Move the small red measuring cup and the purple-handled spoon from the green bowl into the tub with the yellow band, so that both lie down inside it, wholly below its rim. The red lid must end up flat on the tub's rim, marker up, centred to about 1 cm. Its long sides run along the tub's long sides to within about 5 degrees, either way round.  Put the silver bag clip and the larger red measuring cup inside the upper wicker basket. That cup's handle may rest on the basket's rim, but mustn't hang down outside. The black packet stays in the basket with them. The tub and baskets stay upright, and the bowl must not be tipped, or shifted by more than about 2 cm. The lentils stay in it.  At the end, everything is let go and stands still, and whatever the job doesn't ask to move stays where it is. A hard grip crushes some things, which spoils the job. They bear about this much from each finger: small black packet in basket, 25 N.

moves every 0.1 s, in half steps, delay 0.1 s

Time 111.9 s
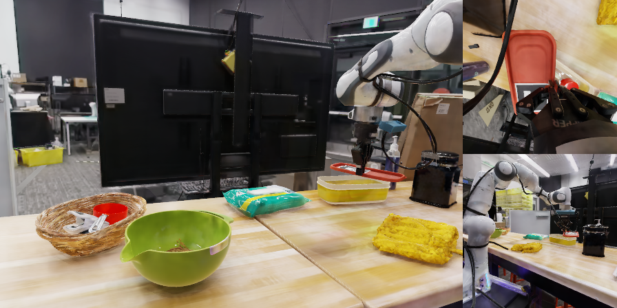C510 R613555502499600501435500424010e613463384

R495486430498390498490
R496486435498396498490
R500488439500402498490
R503488446501418496490
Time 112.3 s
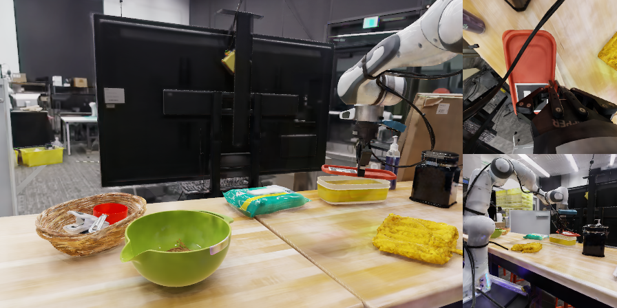C510 R611555496498600499483499401010e615461379

R504490452501432496490
R506498462503454496490
R507508471503470496490
R510514475503482496490
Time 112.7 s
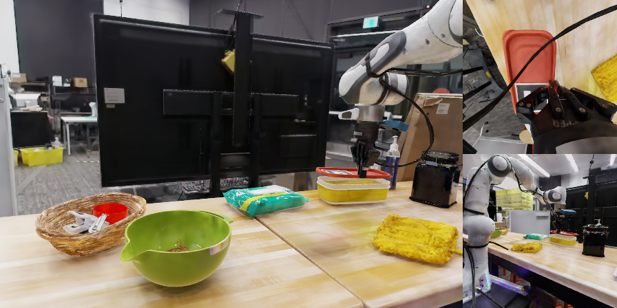C510 R610555492498600499515499401010e616459376

R509518479501490496490
R511510482501494496490
R510502485501496496490
R510496487
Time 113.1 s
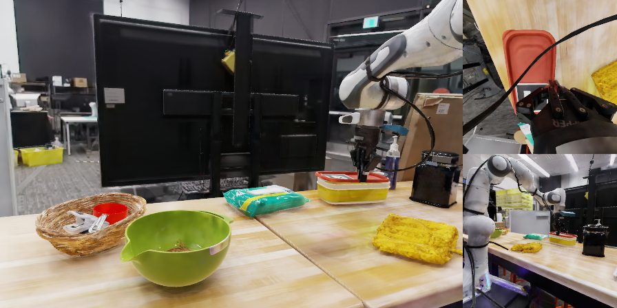C510 R610558490498600499519499402010e616459376

R510494487
R510494487
R510494487
R508494487
R504494488
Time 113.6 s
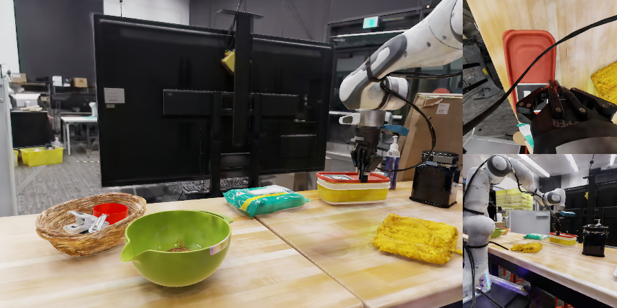C510 R611558490500600499520499402010e617459375

R501494492
R499496496
hold
hold
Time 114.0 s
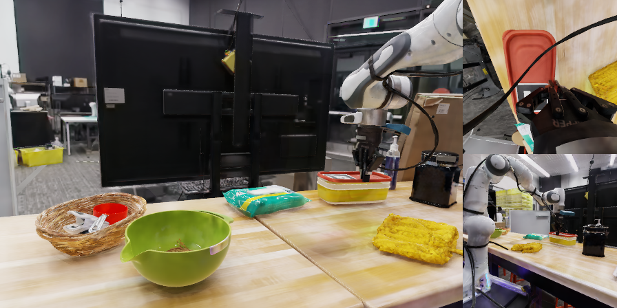C510 R611557489500600499521499402010e618458374

hold
hold
hold
hold
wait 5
